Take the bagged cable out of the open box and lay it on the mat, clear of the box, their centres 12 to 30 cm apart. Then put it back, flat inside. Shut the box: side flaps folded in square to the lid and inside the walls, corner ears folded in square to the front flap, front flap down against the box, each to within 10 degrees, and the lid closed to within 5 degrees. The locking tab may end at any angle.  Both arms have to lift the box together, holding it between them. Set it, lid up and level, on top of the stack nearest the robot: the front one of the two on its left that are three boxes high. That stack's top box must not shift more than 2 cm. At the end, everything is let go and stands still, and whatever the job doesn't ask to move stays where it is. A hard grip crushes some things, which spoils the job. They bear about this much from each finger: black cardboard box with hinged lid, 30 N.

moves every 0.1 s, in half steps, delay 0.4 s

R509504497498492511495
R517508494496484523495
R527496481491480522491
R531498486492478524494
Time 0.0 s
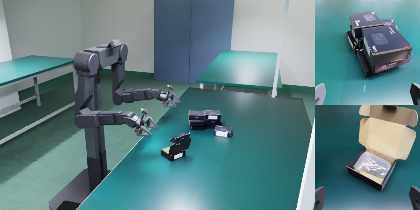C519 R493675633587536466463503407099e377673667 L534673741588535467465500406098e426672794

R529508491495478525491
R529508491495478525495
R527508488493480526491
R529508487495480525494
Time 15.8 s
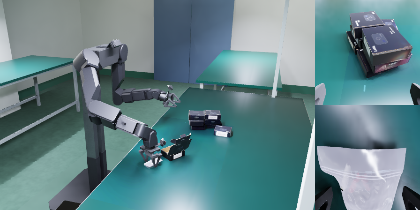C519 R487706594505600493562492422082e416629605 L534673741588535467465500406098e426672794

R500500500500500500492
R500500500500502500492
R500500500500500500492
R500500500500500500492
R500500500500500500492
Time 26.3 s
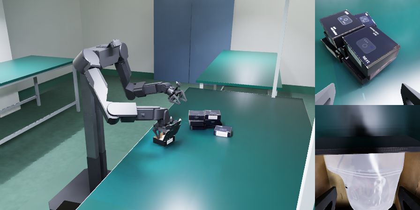C519 R506701659506600494578492438072e436638624 L544669740566546441433501426074e449664810

R504490528499492496500 L514504508505508502489
R505494530501494497500 L516504509506508504489
R504498533501494497500e523482504 L517502505507512506489
R501502532499492498500e527480503 L527496509506512504489
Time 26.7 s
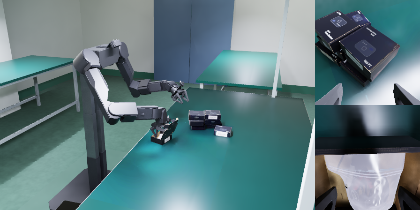C519 R502704667504600495581494441072e437638625 L547669740556551435424501435057e457659813

R498498524497490499500 L526496512506512504489
R499500522500494500500 L521504511507510506489
R499504520 L516504509503504503489
R501508519e518486504 L510504509503500501489
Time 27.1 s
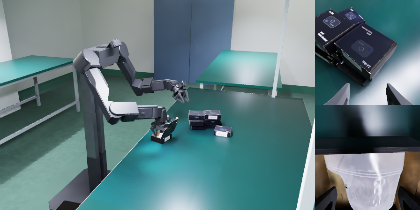C519 R502704670505600495581493442072e438638625 L549668739549554431418500442040e462656815

R500508517500496500494e518486504 L503504509503500501489
R498506511498494501494 L503504508503500501489
R497504510498496501493 L505504509503500501491
R498504507 L505502507502500499493
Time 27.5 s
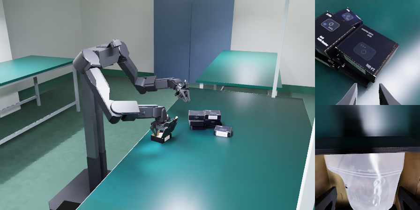C519 R502704672506600495582493443072e440636625 L552668739543556429415499447023e467652815

R498504507 L504500505502500499495
R500500500500500500500 L500500500
R500500500 L500500500
hold
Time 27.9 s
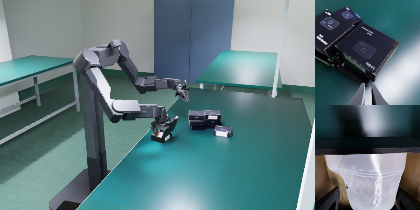C519 R502704673506600496583493444065e441635625 L552669740543557430415499448005e468652816

hold
hold
R502486499
R504472500
